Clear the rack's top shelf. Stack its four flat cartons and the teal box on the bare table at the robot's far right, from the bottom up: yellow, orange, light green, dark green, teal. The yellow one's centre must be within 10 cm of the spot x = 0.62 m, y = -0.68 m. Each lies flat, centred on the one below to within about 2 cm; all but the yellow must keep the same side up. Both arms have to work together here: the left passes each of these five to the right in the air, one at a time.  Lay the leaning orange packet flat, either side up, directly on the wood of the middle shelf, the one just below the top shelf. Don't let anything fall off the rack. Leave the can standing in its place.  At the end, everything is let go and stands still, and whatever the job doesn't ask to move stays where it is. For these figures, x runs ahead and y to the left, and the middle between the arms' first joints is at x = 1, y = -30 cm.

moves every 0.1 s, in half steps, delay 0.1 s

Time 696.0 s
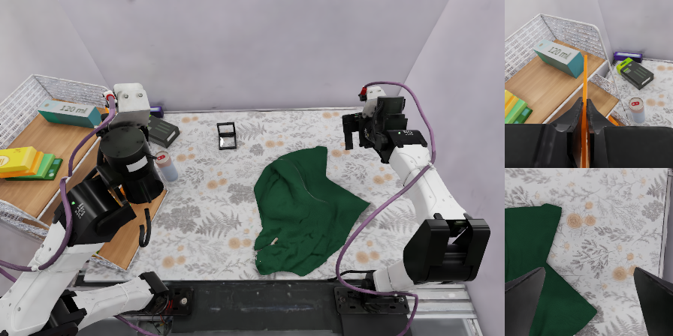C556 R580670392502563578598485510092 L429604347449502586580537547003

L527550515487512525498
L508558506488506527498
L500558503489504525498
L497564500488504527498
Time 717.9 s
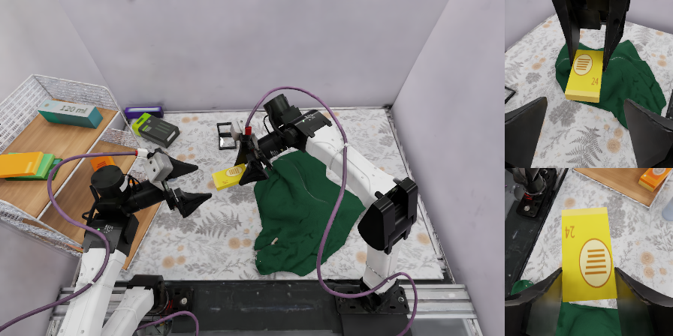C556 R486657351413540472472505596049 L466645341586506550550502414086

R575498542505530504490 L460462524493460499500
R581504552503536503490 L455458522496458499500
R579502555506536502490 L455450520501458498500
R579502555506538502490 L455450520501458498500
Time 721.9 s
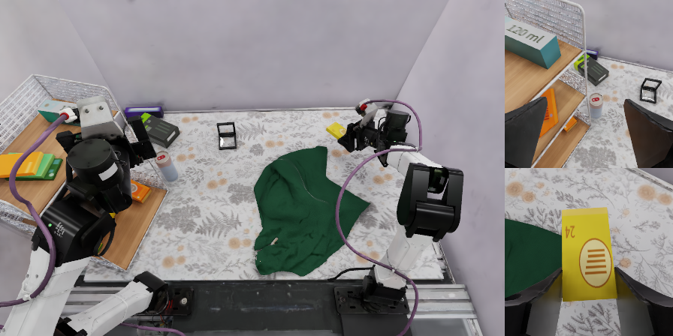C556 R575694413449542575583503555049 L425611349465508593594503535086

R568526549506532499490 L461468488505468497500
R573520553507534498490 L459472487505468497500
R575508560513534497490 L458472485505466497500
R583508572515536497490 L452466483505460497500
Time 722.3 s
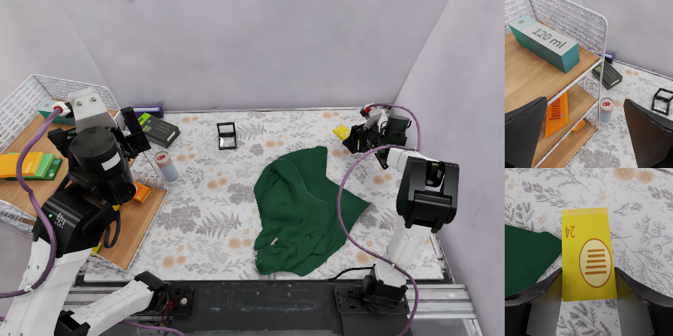C556 R583703418458544579589504545049 L420608348453508588588503547086

R572504557513532497490 L460470485505468497500
R568506549510530498490 L445478478504460498500
R561500546511530496490 L431484471504452498500
R549488544514524496490 L410484461504442498500
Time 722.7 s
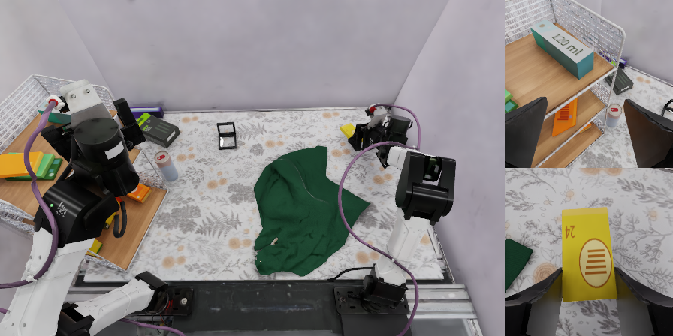C556 R591708424468544584594503535049 L416606348441508581581503559086

R541484532513520497490 L404484456505438497500
R532480521511514499490 L404488453504438498500
R526474519511512499490 L405490452504440498500
R524474518513510497490 L408492451506440499500
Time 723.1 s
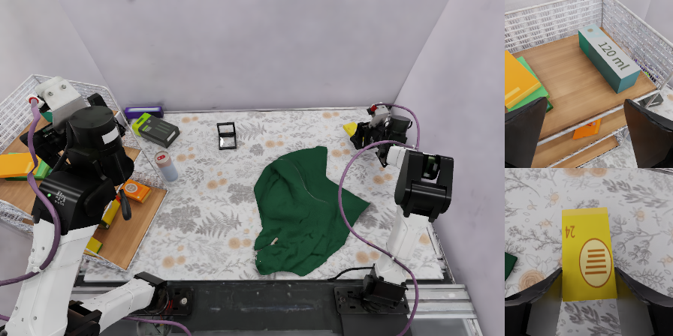C556 R594709426472544585595502530049 L404605344422508562562502578086

R521476518513510497490 L409492450504440501500
R520478517511508499490 L413490451504442501500
R514484512508506499490 L419488453504446501500
R508490506 L440488460506458499500
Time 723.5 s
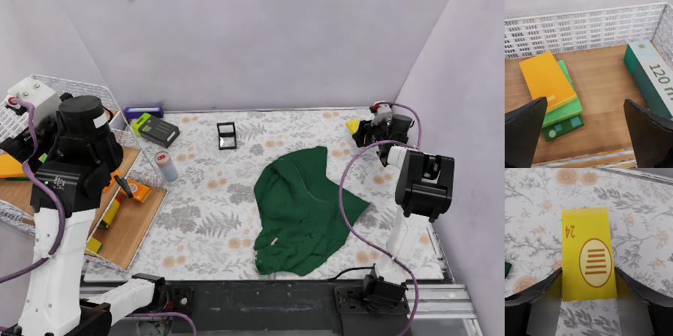C556 R596708428475541588596501527049 L392606340409508541541503591086

R503498503 L450488463504464501500
L457490467504468501500
R497504497 L458486463506468502500
R497504497 L463484464506470502500
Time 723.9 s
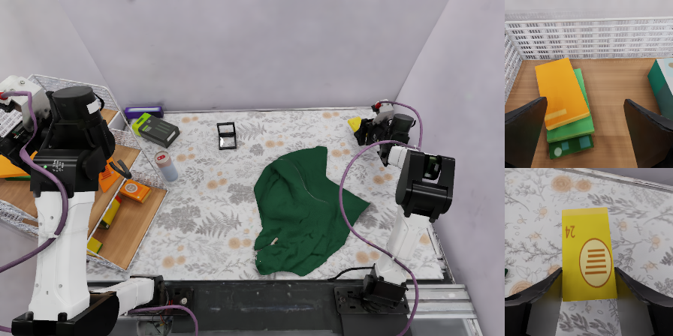C556 R597706429477539589597500525049 L384607338403509523523504597086

R497504497 L470486470506476502500
R497504497 L478488474503480503500
R497504497 L478488474503482503500
R497504497 L478488474503480503500
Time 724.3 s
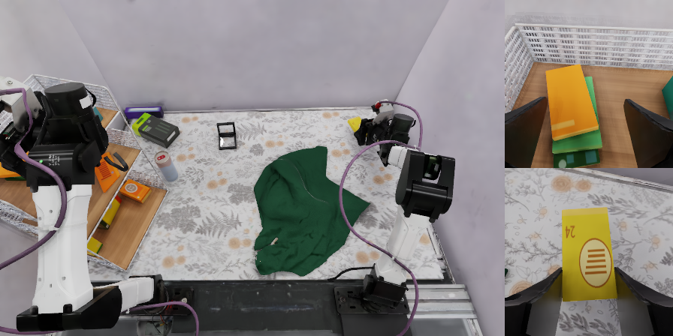C556 R597706429477539589597500525049 L380607336402508515515503599086

R497504497 L475488474503480503500
R497504497 L476486475505480504500
R497504497 L482488475503484503500
R497504497 L488486477505486504500
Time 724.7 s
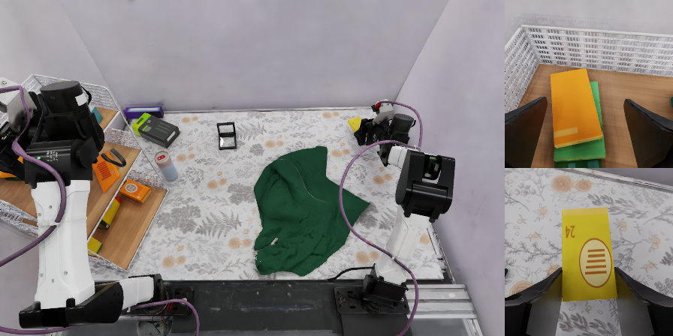C556 R597706429477539589597500525049 L377607335401508510510504599086

R498504499 L493486481506488502500
R497504497 L493486481505490504500
R498504499 L494486482503490503500
R498504499 L493488481503490503500
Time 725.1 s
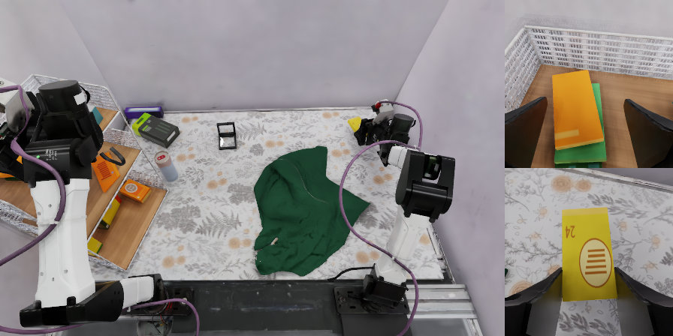C556 R597706429477539589597500525049 L377607335401508508509503600086

R497504497 L494488482503492503500
R498502499 L496492486502494501500
L498496493
L500496497
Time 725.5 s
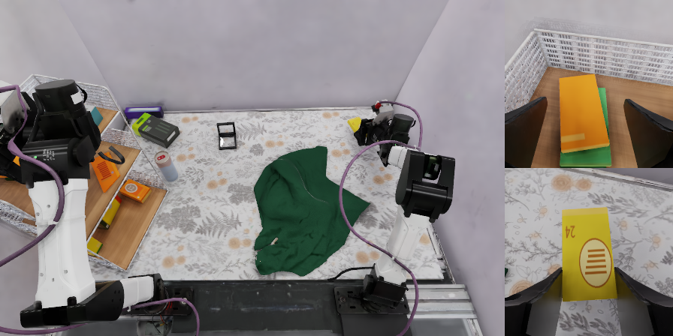C556 R597706428477539589597500525049 L376605333400507505505502600086

hold
L500504503
L500504503
L500504503
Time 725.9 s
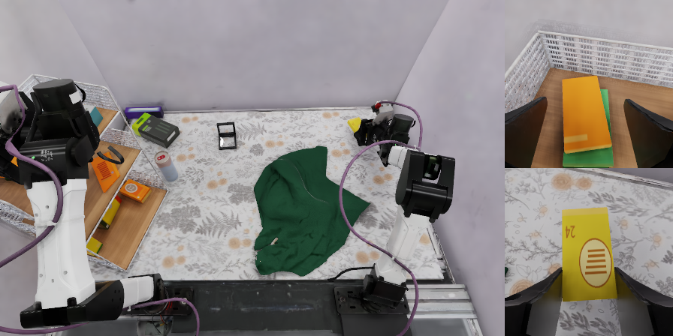C556 R597706428476540589597500525049 L376605332400507504504501600086

L500502503
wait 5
R496522505500504500490 L501510498
R495546509500508500490 L501518498
R497562513500510500490 L503526497
R498564512501512498490 L503528497
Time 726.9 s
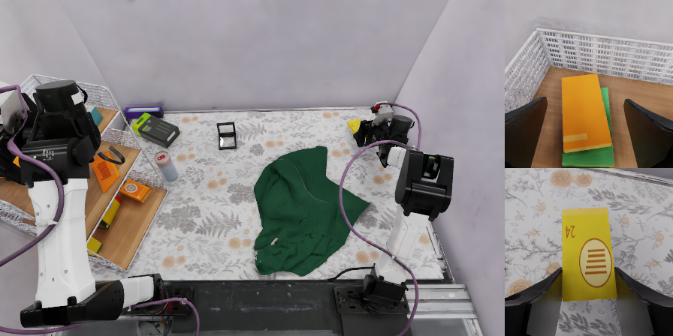C556 R597710429477540589597501525049 L376606332400507504504504600086

R498550509503512500490 L501522498507500501500
R501534508504512498490 L502516501509500502500
R503518505506510499490 L502510501509500502500
R503518503504508498490 L503508503507500501500
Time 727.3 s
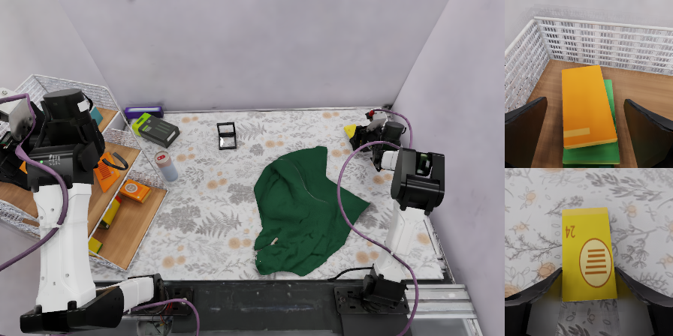C556 R597718430479541589597501522049 L376610332400508504504505600086

R501520498504506498490 L502508501507500501500
R501524496501506498490 L502510501
R499524494 L501514498
R499528494 L503510500
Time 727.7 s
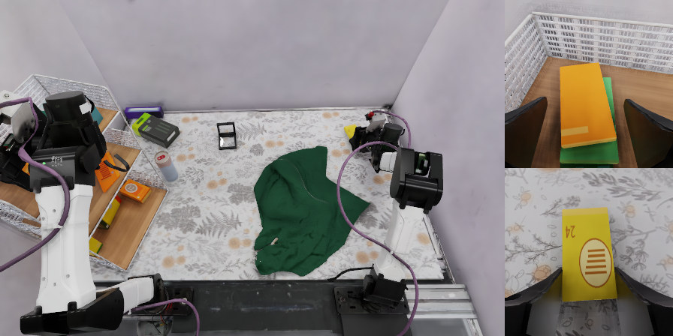C556 R597720431480540590598501522049 L376612332400508504504504600086

R499528494 L503504500
R498526493 L502500501506500502500
R498520493
R498520490
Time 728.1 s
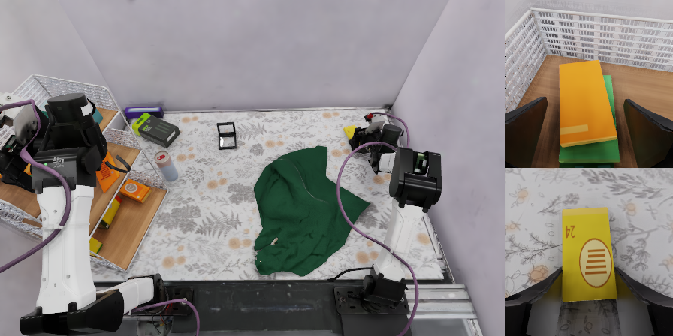C556 R597721431480539590598500521049 L376613332400508504504504600086

R498520490
R499520489 L501498496
R499522489 L501498496
R498520490
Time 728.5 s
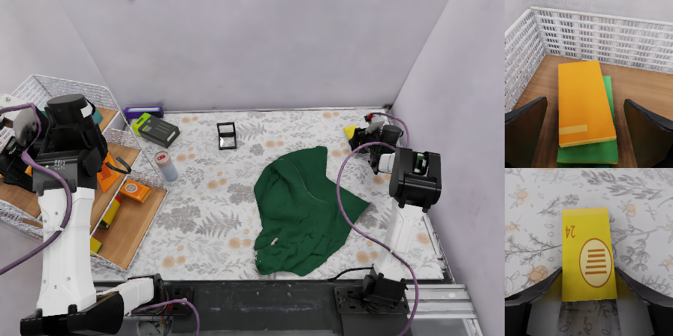C556 R597721432481538590598499521049 L376613332400507504504501600086

R498520490
R498520490
R498520490494500501490
R498520490494500501490
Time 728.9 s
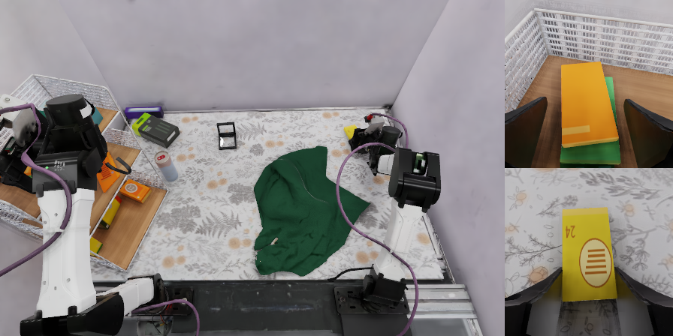C556 R597721432482537591598499520049 L376612331400507503503501600086

R498518490494500501490
R498518490493500502490
R498518490492500501490
R498518490492500501490
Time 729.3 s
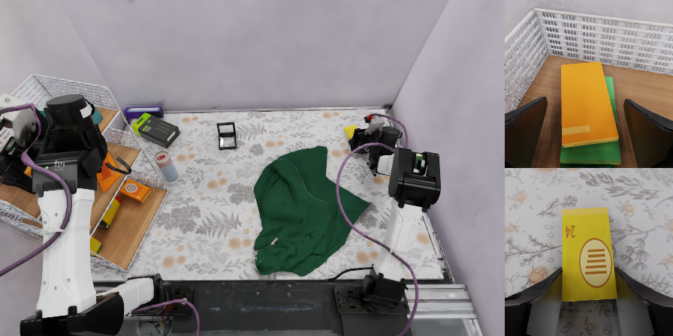C556 R597721432482536591598499519049 L376612331400507503503501600086

R498518490492500501490
R499518492493500502490
R499518492493500502525 L499502502498500499460
R499518492493500502525 L499502502498500499460
R498518490493500502523 L499502502498500499460
R495518491493498502500 L500500500498502499460
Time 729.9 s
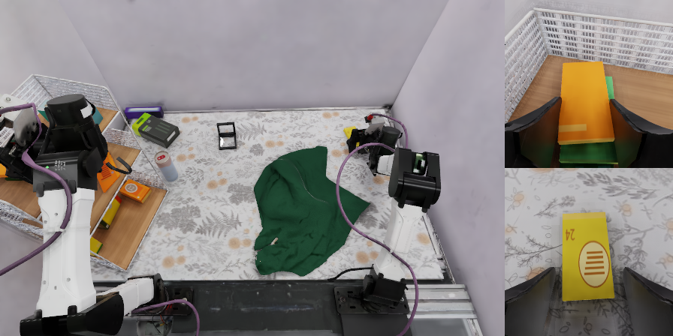C556 R597721432484536592598499518071 L376612331400506503503501600054

R495518491493498502500 L500500500498502499460
R495518491493498502500 L500500500498502499460
R495518491493498502500
R497506485493498502500 L500494500
R498494477493498502500 L500486500
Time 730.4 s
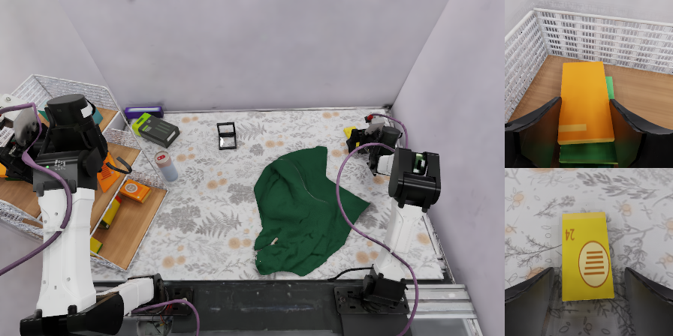C556 R597721432484536592598499518072 L376612331400507503503502600053

R500468463493496502500 L504468501501506498490
R501442452494496501500 L510450503503512500490
R486422444494488501520 L526450506506522499490
R468404447499480502520 L542458512504530501490
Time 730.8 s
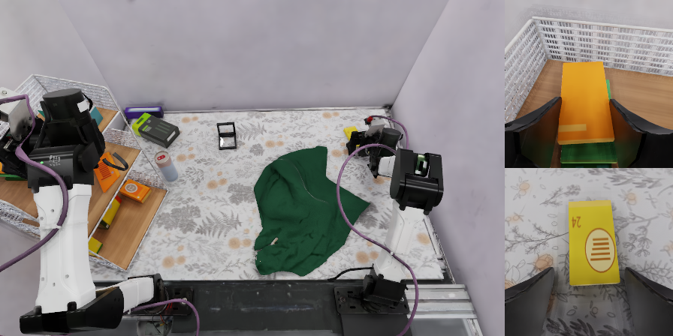C556 R596721426483541590598500519075 L377609332400508506506503600053

R465394463507478501515 L542472515502532501490
R455380473517472498500 L544478513503532500490
R447366482524468496500 L545480512506530499490
R439352486529464496500 L551482514507534501490
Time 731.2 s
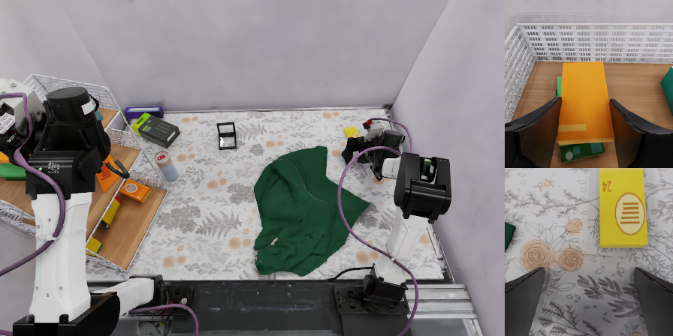C556 R591720416475550583597506525092 L383606335403508521522504597053

R452358501532470496500 L536484510507524501490
R467374514534478497500 L518486500507514501490
R465380507531476497500 L522488505507514501490
R454378493528472497500 L536490520506522499490
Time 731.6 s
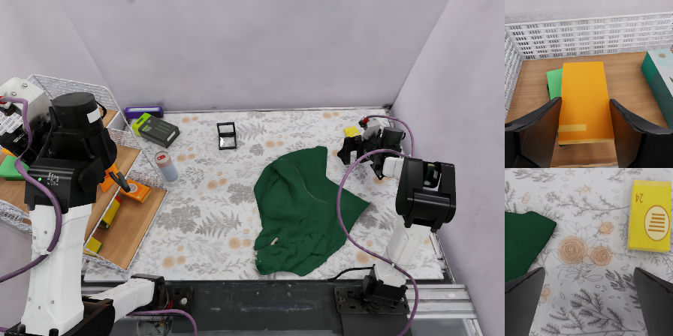C556 R584713412466549580593507536092 L389605336406508533533504594053

R436360483531464497500 L551490527506532499490
R449360496534470497500 L537490518507524498490
R467374509535478498500 L520490507508514499490
R466384503533476499500 L522490508508516499490
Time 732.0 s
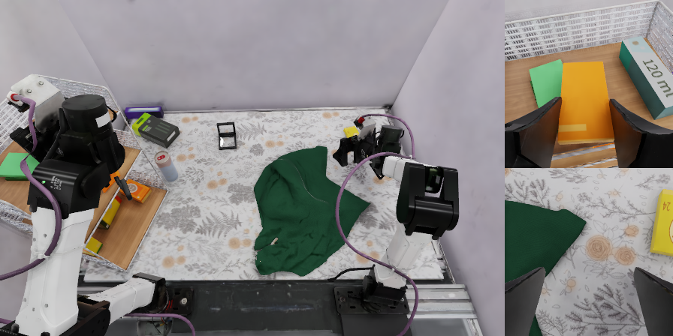C556 R577707407457549576589508545092 L395604340411508544545505589053

R454382490528472500500 L535490514508524499490
R437366479530464499500 L552488522508532499490
R445366488533470499500 L539488519510524498490
R463382500533476499500 L521488512510514498490
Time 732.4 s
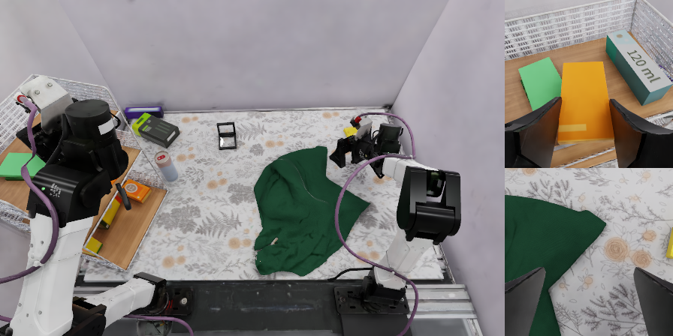C556 R571702403450549571584509553092 L400604341416508554555505584053

R463388498531476500500 L524490515508516496490
R452382489528472500500 L539488519508524496490
R436364480530464502500 L552486525508532496490
R445362491534470503500 L540486518510526498490
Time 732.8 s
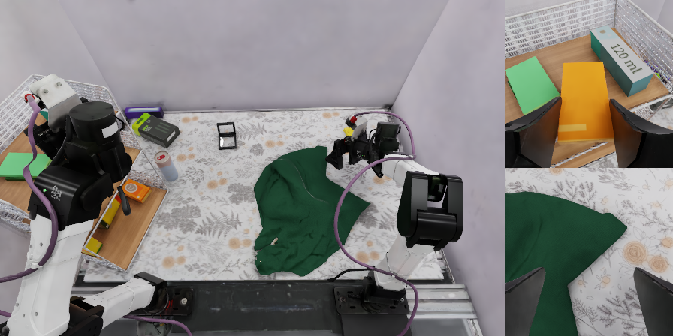C556 R566699399443550565579511560092 L404604343422509561562505578053

R466370506537478502500 L521484509510516498490
R465370505537476502500 L524484509511518496490
R453366494534470503500 L537486515511524496490
R435348485536464504500 L552488522511532496490
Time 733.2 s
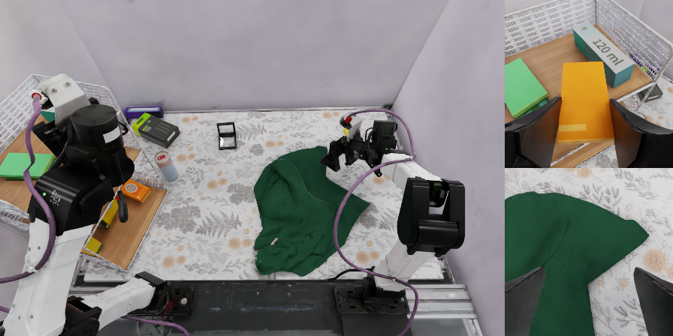C556 R560695395437550560573512567092 L408604344428509569569506572053

R445352494539470504500 L541490519511526496490
R463368503539478504500 L525488513511516496490
R461376496536476504500 L524492512511518496490
R451372487533470504500 L532498511511526496490
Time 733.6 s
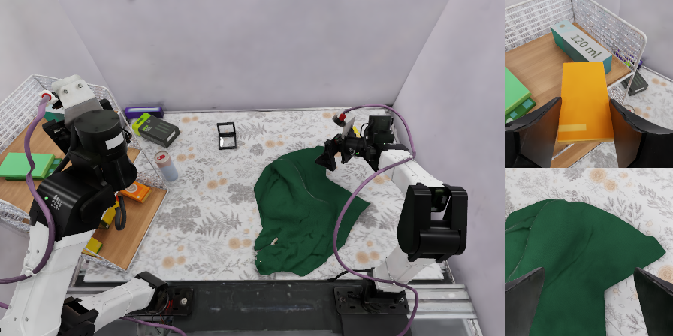C556 R553688391431549553565511575092 L414605346436510576577506564053

R431356476535462505500 L542504512509534495490
R443360487536468507500 L534496510512528495490
R441366477536468510500 L536496510514530493490
R436376470534466510500 L539502512512534495490
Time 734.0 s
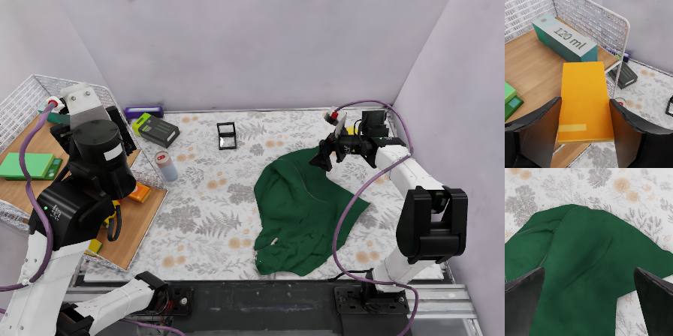C556 R545683387425548544556512582092 L417607347445511583584506554053

R430380465534462510500 L545506512511538493490
R418376460534456510500 L549506513512540495490
R417374459535454511500 L552504512514542493490
R424378460534458513500 L549502513514542493490
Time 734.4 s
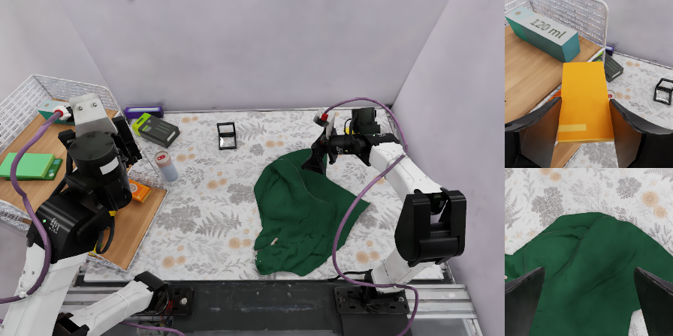C556 R536679381418548532543513589092 L421612346458512590591505541053

R422384456533456514500 L551500511514544493490
R422390453530456514500 L552500515514544493490
R425394456528458516500 L551500514515542494490
R422396456527458517500 L552496512516542493490
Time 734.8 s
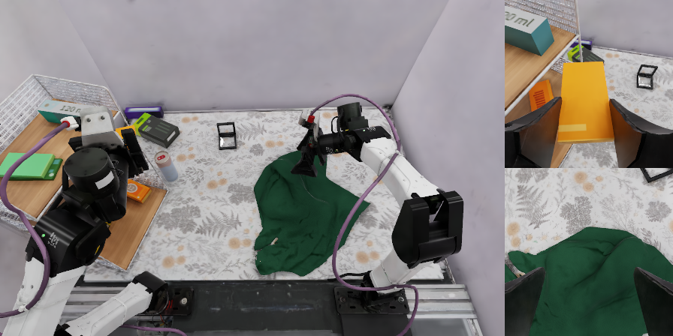C556 R525673373413547518526511596092 L427617346476514596597504524053

R421406455523456516500 L554492511518544494490
R425414458521458515500 L551488511518542494490
R422416456520458517500 L554488511518544494490
R423418452519458518500 L556488511519546493490
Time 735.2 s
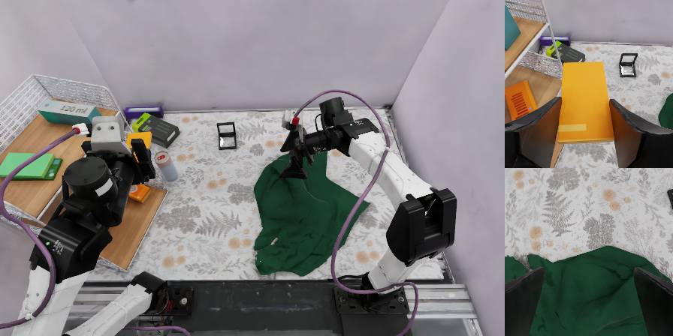C556 R513667366411546502507509599092 L432622347493515599600503507053

R426416454519460518500 L555486509519546493490
R422414453517458520500 L556486508521548494490
R423414452517458520500 L560482506522548495490
R428418453515460520500 L559480505522548495490
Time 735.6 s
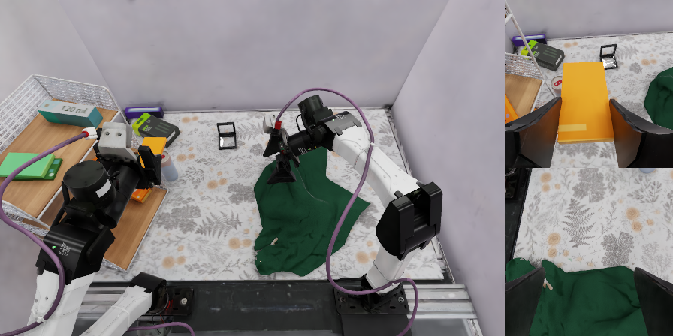C556 R502664359412545486489509599092 L437627347510517598599500490053

R438422456513464522500 L563484503524552494490
R447424461512468520500 L562488500525556495490
R465430473512478520500 L565496494525562495490
R479432485513486522500 L570498488527566496490
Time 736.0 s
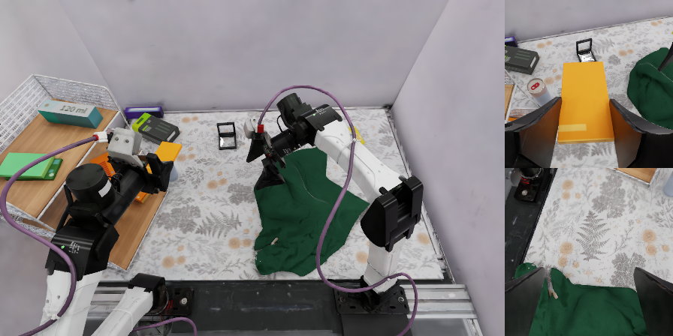C556 R494662354415545474475509596092 L443632348527518595596497473053

R489438491513490522500 L570496485527568496490
R491436498514492524500 L571498481528570497490
R490436499514494524500 L569498480528570497490
R489436501514494524500 L568502478530570499490
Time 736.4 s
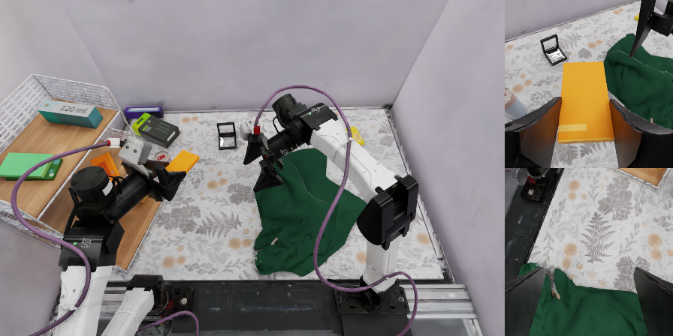C556 R492661351416546470471510595092 L450639347551517584586493450053

R490438502515494523500 L565506479530570499490
R493446502513496519500 L562510479527568499490
R496460499513498513500 L558516481527566499490
R501478498508500506500 L555518481527566499490
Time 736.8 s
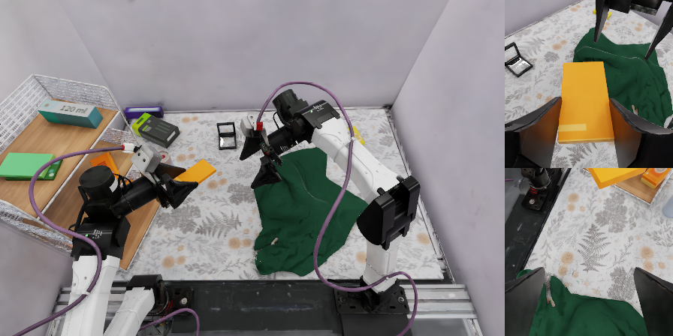C556 R490656352414540469468505595092 L459646344575514564565491425053

R504486498 L547512482527556499490
R504498498 L538504482527548499490
R481508492497498497500 L533494489527534499490
R462512484495498496500 L532488493526524501490
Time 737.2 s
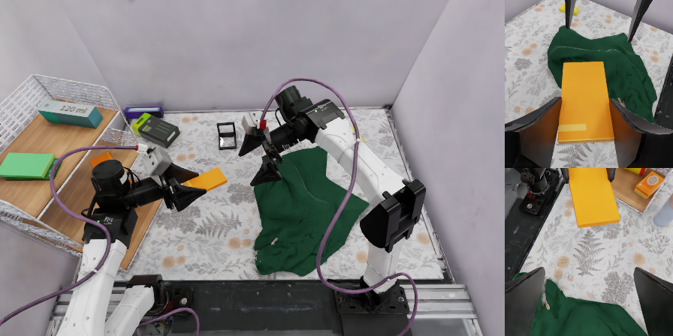C556 R490652351412538470467499594092 L464651343587512548549490413053

R450512479495496496500 L531488497523516501490
R456514481497498495500 L520490501521510500490
R461518488495500493500 L515490504520506501490
R469522497496502492500 L511494509518502500490
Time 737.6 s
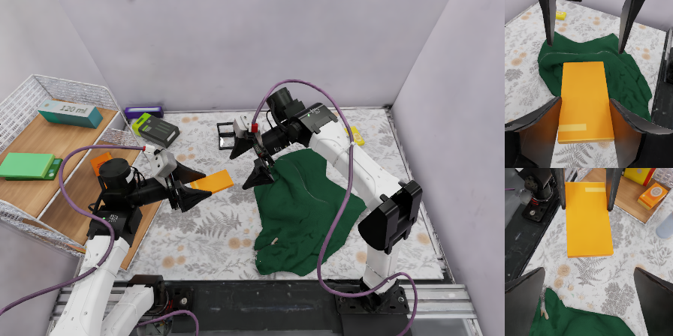C556 R485650348413536467464498593092 L468651341591510540541493409053

R469524500495502491500 L514492509516502500490
R470526501496502489500 L511492509516502500490
R471528504496504489500 L509494511514502499490
R472532508496504489500 L508492509514500499490
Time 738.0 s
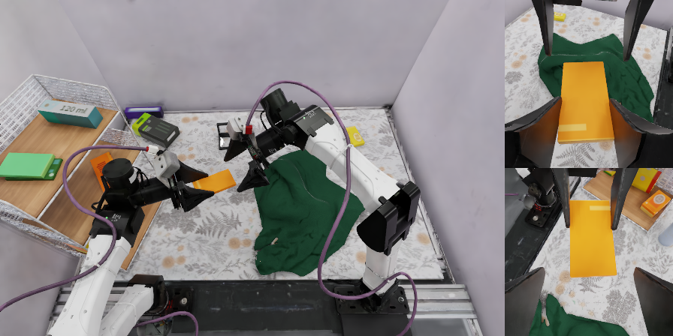C556 R481649345413535465462498592092 L470651342592509539540495408053

R471536510496506489500 L509492508514500499490
R470538511496504489500 L509492508513500500490
R474540512496506489500 L508492506511500499490
R480540515495506488500 L505492507511502499490
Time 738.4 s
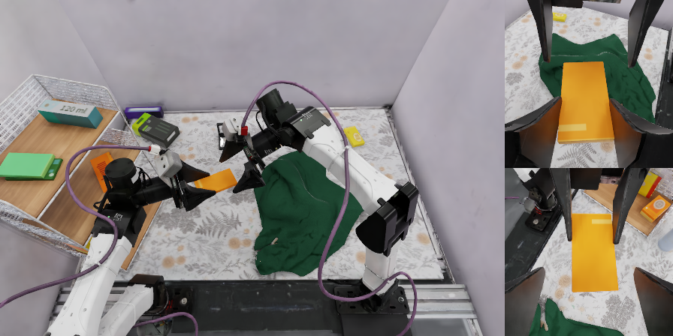C556 R479648344413535464461497592092 L471651343591510539540495408053

R485540518496506486500 L503490505513502497490
R486540517496506486500 L503488503513502497490
R486540517496506486500 L503488503514502499490
R488540514496506486500 L503488503514502499490
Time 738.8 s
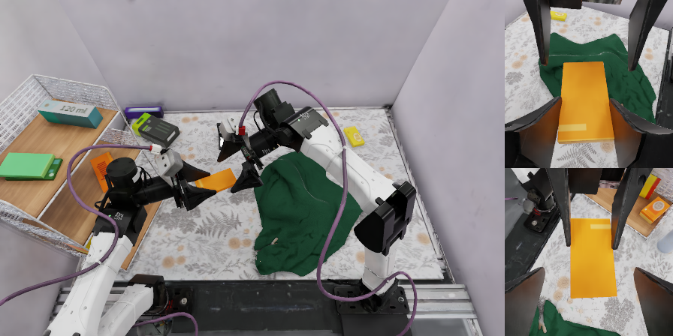C556 R478648344413535464461497592092 L471652343591510539540495408053

R491536511495506488500 L503490503511502499490
R496524507496504492500 L502490501511502499490
R500508503 L503492500508502499490
L503494500
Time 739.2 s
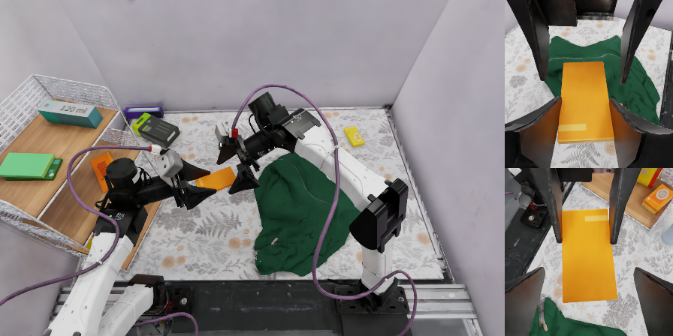C556 R476653346414539466463501593092 L471651344591508540540498408053

hold
hold
hold
R501496498
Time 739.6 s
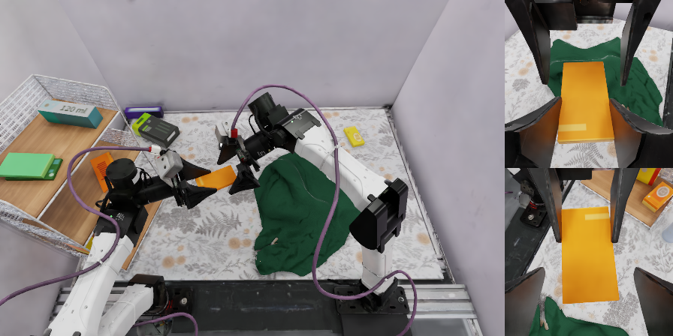C556 R477654346415539466464501593092 L471651344592507540540500408053

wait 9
R501498498500500500460
R500498497499500502460
R500498497499500502460
R500498500502500501460
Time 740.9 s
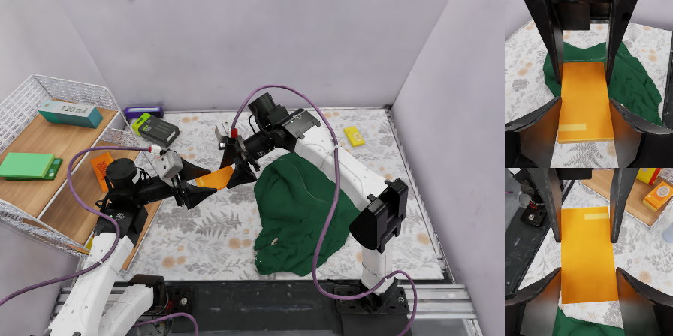C556 R477654346415539466464501593054 L471651344592507539539500408053

R500498500502500501460
R500498500502500501460
hold
L498500499498500499523
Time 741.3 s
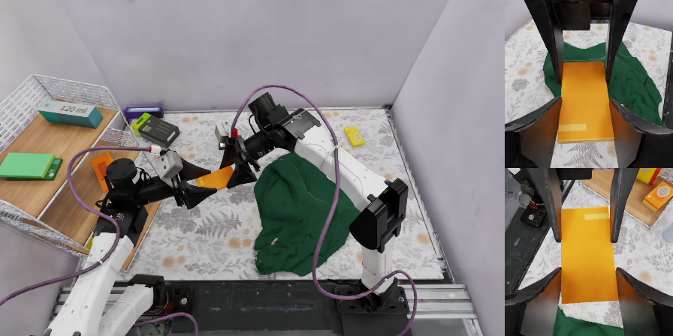C556 R477654346415539466464501593054 L471651344592507539539500408053

L498500499498500499523
L498500499498500499522
hold
hold
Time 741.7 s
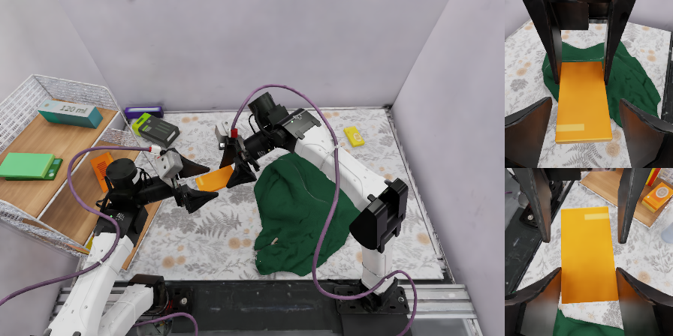C556 R476654346414539466464501593054 L472651343592507539539500408075

hold
R503498497
R516496503500502500490 L490492497500492500500
R526496509500506500490 L480482493502486501500
